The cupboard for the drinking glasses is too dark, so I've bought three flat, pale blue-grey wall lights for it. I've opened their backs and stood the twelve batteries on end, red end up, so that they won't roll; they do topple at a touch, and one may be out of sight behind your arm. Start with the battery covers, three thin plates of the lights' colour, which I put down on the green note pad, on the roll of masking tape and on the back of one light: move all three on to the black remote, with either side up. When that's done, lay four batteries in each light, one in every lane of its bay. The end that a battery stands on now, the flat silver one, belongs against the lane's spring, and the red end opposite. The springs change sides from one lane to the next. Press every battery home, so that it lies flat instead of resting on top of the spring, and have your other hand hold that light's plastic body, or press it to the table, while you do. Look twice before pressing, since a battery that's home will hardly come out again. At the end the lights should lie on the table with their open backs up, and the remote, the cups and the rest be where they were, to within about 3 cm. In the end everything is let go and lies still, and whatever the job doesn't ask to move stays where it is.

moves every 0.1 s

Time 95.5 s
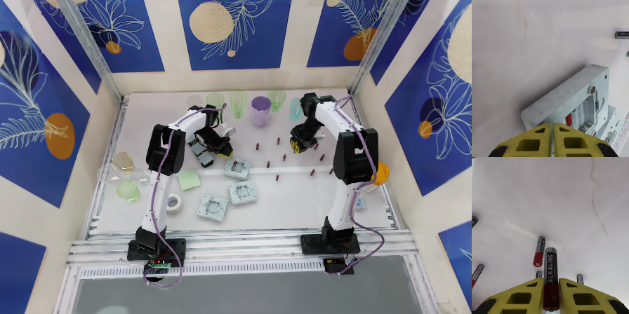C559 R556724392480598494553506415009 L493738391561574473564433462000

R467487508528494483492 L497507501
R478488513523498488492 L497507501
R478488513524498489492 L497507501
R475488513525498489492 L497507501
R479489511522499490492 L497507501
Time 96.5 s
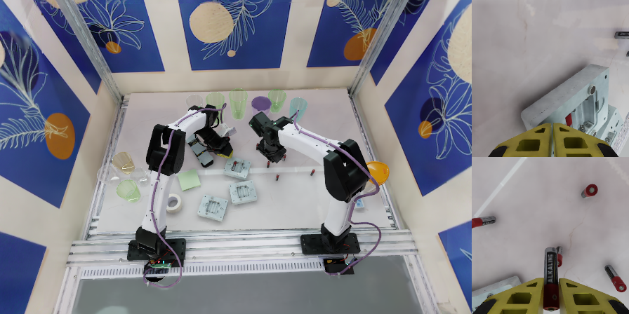C559 R531724385507596526574512434009 L493738391561574473564433462000

R475489511523499493492 L497507501
R469492509524497493492 L497507501
R468497509525497491492 L497507501
R474499511522498493492 L497507501
R469504508522497491492 L497507501
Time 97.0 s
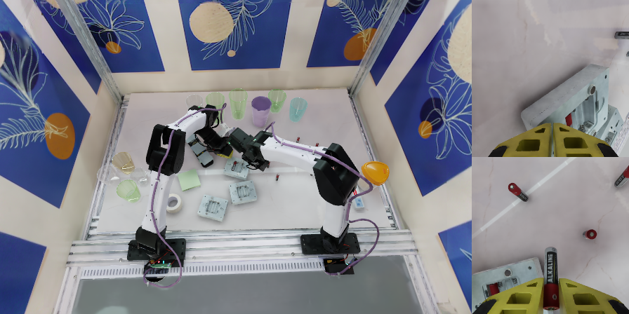C559 R519723382514588545583514446009 L493738391561574473564433462000

R469503509524497491492 L497507501
R475500512522498494492 L497507501
R472498511522497495492 L497507501
R474494513522498497492 L497507501
R475495513522498497492 L497507501
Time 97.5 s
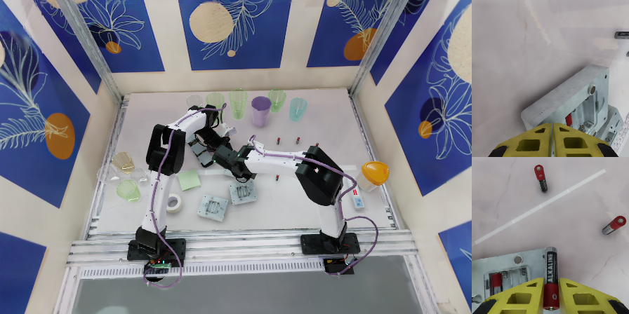C559 R511728380522578558589508455009 L493738391561574473564433462000

R476494511519498499492 L497508501
R478492512519498500492 L497507501
R481491513518499501492 L497507501
R482492513517498501492 L497507501
R482493511516498501492 L497507501
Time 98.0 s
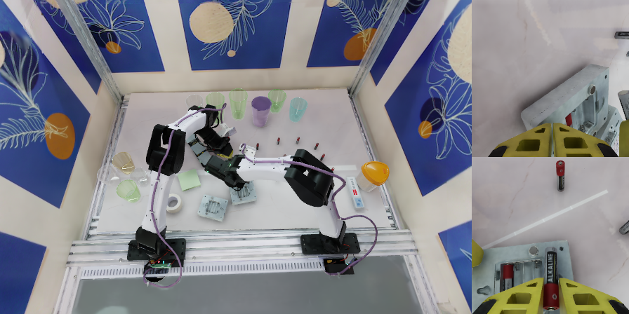C559 R507730380523571567592508461009 L493738391561574473564433462000

R482493510515498500492 L497507501
R483494509515498500492 L497507501
R483494508514498500492 L497507501
R485491509513498501492 L497507501
R488489510512499503492 L497507501
